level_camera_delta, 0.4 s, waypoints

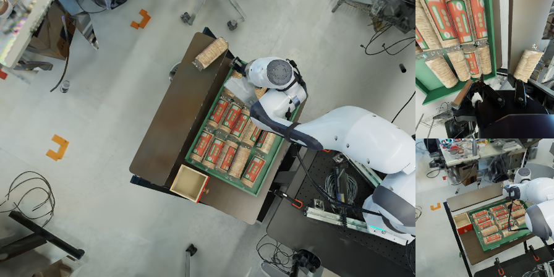R 129 1045 381, -19 93 33, -77 -34 54, 70. Camera 1225, 0 99 12, 100 0 0

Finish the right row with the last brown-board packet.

R410486572500514524501
